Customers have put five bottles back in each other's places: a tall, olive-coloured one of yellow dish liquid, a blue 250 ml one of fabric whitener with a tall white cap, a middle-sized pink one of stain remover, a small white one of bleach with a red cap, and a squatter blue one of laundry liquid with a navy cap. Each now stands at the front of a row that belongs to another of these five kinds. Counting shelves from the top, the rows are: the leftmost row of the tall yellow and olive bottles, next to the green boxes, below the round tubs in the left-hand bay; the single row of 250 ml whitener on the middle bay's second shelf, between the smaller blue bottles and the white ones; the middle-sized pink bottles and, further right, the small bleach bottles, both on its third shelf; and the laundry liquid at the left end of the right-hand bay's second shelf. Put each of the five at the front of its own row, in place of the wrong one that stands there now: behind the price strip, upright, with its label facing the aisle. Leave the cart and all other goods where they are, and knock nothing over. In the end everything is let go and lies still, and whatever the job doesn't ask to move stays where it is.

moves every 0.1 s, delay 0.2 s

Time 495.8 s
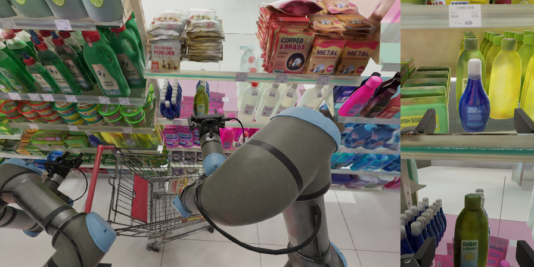C554 R505656396489517598599500511069 L310758403511517598599500489068

R494504560500492500500 L509506561
R491503558500495500500 L508505560
R490501550 L506503553
R490500545 L505501548
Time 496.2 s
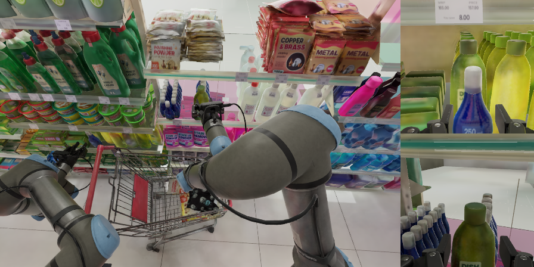C554 R503658418480517597598500520056 L314760425512517598599500488050

R493501532 L504500534
R494500524 L503500525
R497501512499500500460 L502501512499501500460
R499500506499500500460 L501501506499501500460
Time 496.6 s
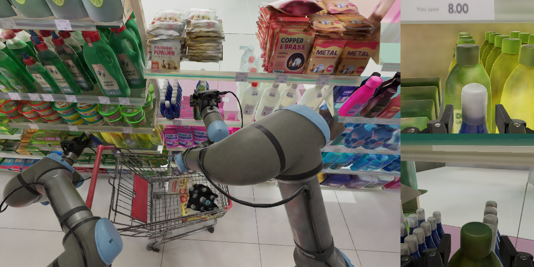C554 R501658428480517597598500520056 L315760437512517598599500488050

R501500501500500500460 L500501501500500500460
R500499501500500500462 L499498501501500500468
R500499501500500500464 L499498501501500501470
R500499501500500501464 L501500500500500500470
